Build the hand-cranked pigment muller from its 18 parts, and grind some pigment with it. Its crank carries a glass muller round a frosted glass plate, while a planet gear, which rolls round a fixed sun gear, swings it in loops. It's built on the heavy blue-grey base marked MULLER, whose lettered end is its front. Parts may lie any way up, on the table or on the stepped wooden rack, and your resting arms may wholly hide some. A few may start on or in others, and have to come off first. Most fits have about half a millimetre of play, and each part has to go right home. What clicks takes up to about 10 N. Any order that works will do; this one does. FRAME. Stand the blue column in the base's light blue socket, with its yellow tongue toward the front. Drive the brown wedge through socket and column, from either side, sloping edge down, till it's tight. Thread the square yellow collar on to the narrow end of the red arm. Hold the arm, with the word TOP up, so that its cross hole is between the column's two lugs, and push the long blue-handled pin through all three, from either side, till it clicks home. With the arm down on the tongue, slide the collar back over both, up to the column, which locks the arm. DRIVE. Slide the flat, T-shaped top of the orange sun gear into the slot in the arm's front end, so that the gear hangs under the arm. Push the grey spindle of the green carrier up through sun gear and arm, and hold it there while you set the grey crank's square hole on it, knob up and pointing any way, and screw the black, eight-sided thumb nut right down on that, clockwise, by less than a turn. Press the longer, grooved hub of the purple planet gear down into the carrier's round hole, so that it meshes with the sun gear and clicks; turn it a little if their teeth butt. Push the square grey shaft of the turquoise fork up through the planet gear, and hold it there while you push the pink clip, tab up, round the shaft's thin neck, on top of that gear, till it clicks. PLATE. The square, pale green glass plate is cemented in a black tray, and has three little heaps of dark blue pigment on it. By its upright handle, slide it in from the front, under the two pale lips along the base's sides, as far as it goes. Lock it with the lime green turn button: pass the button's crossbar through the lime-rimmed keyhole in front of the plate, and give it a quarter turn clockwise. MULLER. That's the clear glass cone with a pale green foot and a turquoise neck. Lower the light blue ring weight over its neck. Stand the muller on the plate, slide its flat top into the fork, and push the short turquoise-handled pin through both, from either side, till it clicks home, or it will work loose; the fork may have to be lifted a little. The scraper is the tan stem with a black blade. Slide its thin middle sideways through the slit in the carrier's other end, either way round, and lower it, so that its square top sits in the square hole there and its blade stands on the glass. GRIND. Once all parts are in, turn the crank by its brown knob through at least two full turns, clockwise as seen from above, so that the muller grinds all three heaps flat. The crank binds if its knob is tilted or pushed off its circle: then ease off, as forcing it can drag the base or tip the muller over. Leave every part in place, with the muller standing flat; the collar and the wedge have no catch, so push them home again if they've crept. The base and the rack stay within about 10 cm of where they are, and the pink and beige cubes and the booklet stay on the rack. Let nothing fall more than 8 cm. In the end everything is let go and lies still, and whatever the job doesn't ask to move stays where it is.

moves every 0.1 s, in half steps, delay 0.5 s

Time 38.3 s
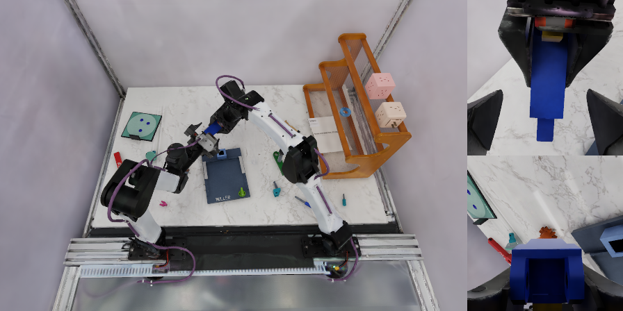C561 R479710399458583536568555451038 L476702391557499582573546450086

L468504507448476469500
L468502507447476468500
L472504505447476468500
L475504505447476468500
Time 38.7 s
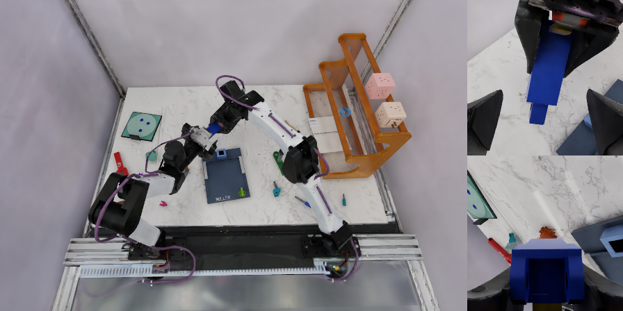C561 R479710399458583536568555451038 L473704387552511585580527447086

L478504504447476468500
L481504504447476468500
L482504505447476468500
L485504504447476468500
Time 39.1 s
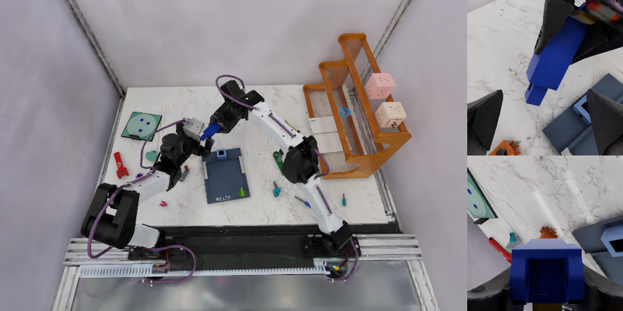C561 R479709399458583536568555451038 L469704387546525586588504452086

L489508505447476468500
L494516505445478467500
L497522505444480466500
L499522504444480466500
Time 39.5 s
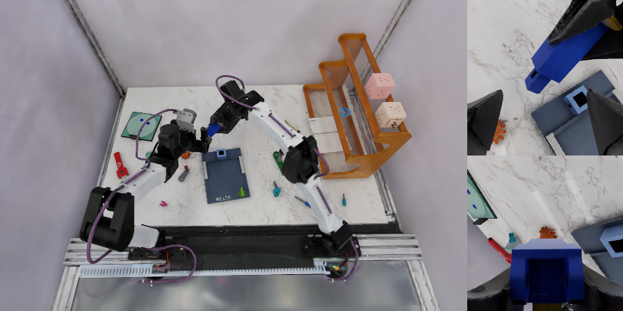C561 R479710399458583536568555451038 L466705387540539583592482464086

L502516504447480468500
L505512503450482467500
L505512503450482467500
L502512504450482467500
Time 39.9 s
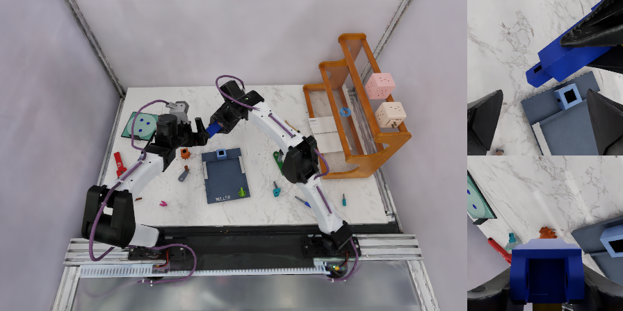C561 R479710399458583536568555451038 L464705388536552577591464481086

L502512504450482467500
L505510503451482469500
L506508502452482467500
L506508502454484468500
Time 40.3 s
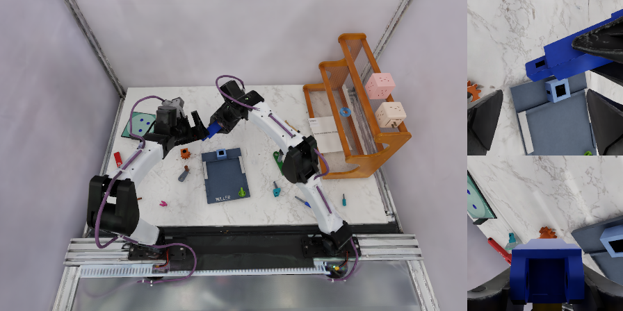C561 R479710399458583536568555451038 L464707389537564567587451500086

L504506501456484469500
L503506502457484470500
L506504502459484471500
L506504502459486471500
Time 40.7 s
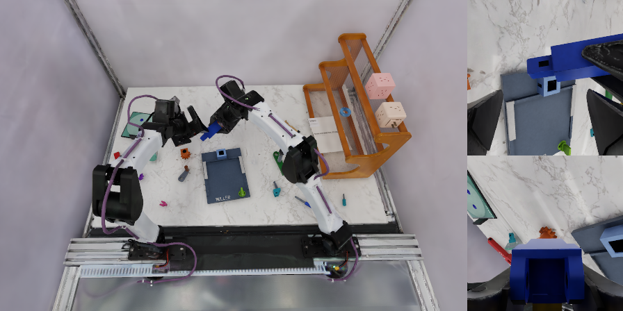C561 R479710399458583536568555451038 L464709390539573557580443519086

L506504502461486473500
L503504502462486474500
L503504502464486475500
L503504502467488474500
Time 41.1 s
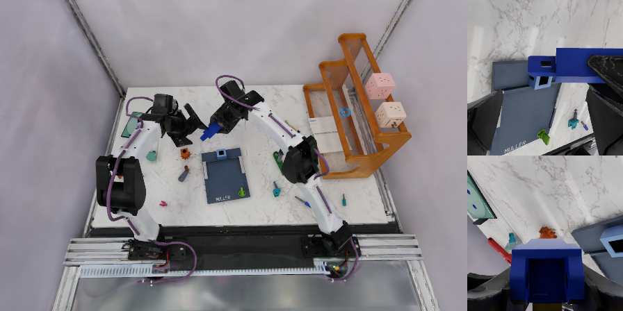C561 R479710399458583536568555451038 L464710390543578545570440538086

L503506502468488476500
L503508502468488476500
L503508502470488477500
L502510504470488477500
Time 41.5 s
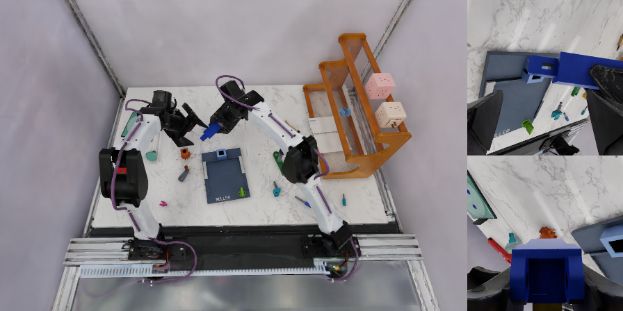C561 R479710399458583536568555451038 L464711391546581537563441550086

L501512506470488477500
L499514504470488477500
L498518506473490476500
L499520504473490476500
